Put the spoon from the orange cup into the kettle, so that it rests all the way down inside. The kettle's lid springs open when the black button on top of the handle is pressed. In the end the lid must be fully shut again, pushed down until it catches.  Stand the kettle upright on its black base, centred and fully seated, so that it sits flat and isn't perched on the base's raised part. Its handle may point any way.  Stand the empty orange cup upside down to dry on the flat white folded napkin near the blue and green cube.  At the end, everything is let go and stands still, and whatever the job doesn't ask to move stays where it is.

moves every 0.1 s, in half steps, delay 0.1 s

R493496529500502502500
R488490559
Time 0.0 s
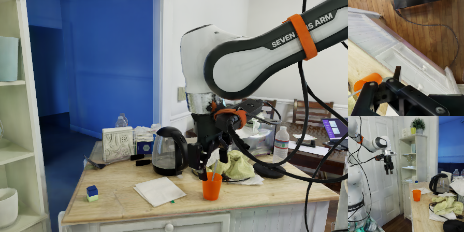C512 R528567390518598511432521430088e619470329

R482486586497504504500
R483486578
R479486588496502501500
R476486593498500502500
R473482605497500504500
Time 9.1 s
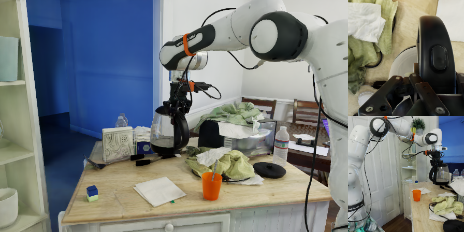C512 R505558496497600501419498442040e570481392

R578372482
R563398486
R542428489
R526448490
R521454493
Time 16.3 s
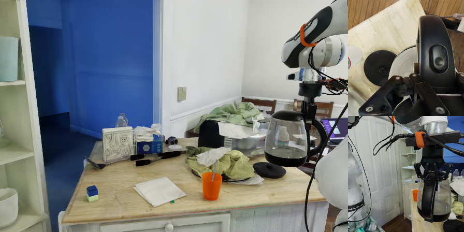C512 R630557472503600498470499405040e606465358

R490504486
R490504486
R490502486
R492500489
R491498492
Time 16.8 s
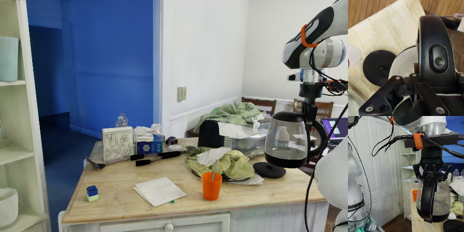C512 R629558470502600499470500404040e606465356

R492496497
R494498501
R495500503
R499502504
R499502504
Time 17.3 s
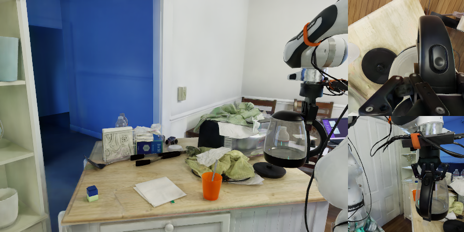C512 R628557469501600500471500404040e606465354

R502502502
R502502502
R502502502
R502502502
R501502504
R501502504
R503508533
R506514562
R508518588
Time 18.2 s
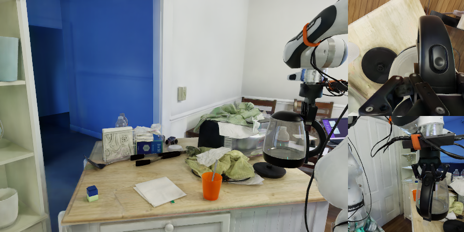C512 R628558471500600500470500405040e606465356

R511516583
R515518592
R517518596
R515518604
R516512588
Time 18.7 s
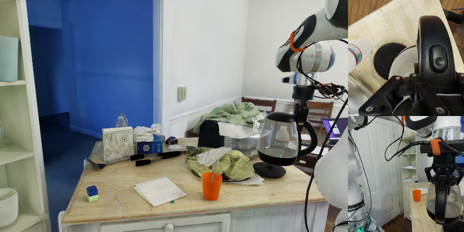C512 R628562486499600500470500405040e601467372

R516518588
R518524588
R518526588
R517542568
R513552545
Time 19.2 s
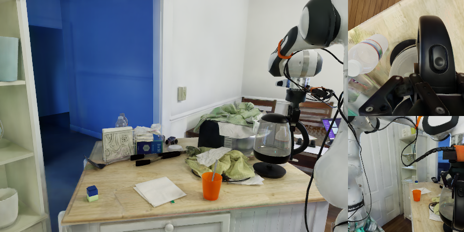C512 R629568501500600501470501405040e598473387

R510550526
R506544513
R505534509
R503520505
R504516503
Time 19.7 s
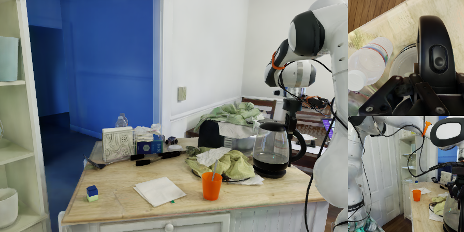C512 R630577504501600499470500405040e596477394

R502512500
R502512498
R501514496
R501516496
R501520496
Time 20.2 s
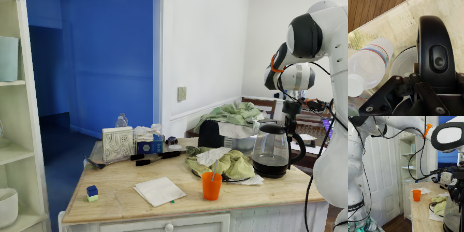C512 R630580504501600499470500404040e596478395

R501520496
R502516498
R500516498
R500516498
R500516498
R500516498
R500516498
R500516498
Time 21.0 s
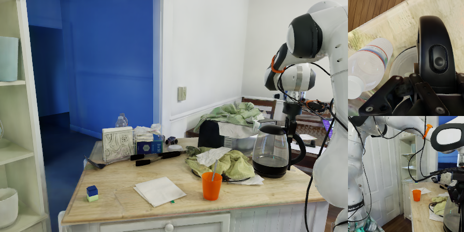C512 R630581504500600499471500404040e596478396

R498514498
R496512497
R494512499
R494510499
R494510499
R494510499
R494510499
R494510499
R494510499
R494510499
R494508499
R494504499
R494504499498500498519
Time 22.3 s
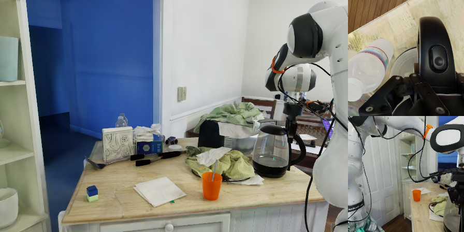C512 R631581504501600500470500404040e596478395

R494504499498500498519
R494504499498500498519
R497504493498500500512
R496504489
R498504489
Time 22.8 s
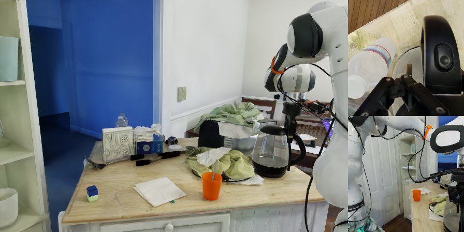C512 R631582505501600502471502404059e596478395

R498502489
R497502491
R499500492
R499498492
R501496494
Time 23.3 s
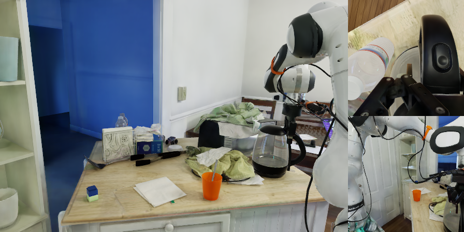C512 R630582504501600501471501404058e596478395

R503496496
R511448496
R517400495
R532374493503500507500
R542364491506500515500
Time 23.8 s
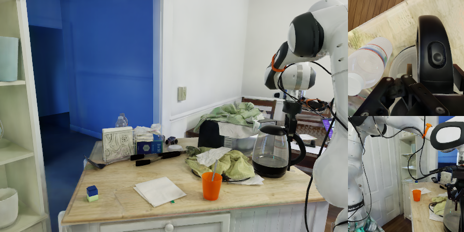C512 R630577504500600499471499404058e597477394

R557402485511500530500
R565444484513498543500
R569480485516496549500
R571496487518496552500
R544514501514494537460
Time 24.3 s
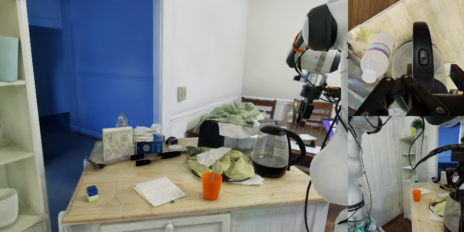C512 R641562499476597507468498405058e603474389

R520530513511494520460
R494542523507494507460
R479546529504492503460
R484538526506494501463
R492532523506496499473
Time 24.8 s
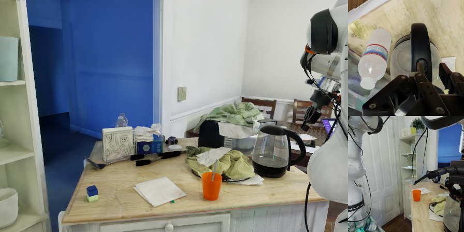C512 R642566498467594508469497405024e606476391

R499528520508496499481
R499524518508496499491
R501520516508496499500
R501520516508498499500
R501522516508498501500
